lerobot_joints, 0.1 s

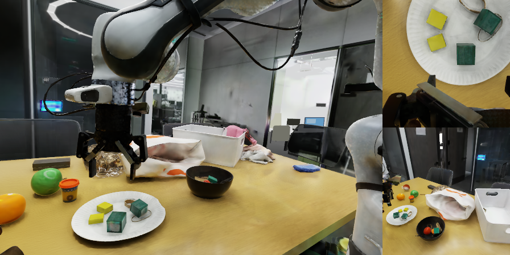R joints 27 6 1 -123 -2 129 -100, 490 260 132, 0 0 -100, -77 -64 0, 88. Camera 91 481 320, 62 -77 -13, -77 -63 7
{"j1.pos": 27.1, "j2.pos": 5.6, "j3.pos": 1.1, "j4.pos": -122.8, "j5.pos": -1.9, "j6.pos": 129.1, "j7.pos": -100.4, "grip.pos": 100}

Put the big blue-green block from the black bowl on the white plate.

{"j1.pos": 27.0, "j2.pos": 6.1, "j3.pos": 1.1, "j4.pos": -122.0, "j5.pos": -1.9, "j6.pos": 128.7, "j7.pos": -100.4, "grip.pos": 100}
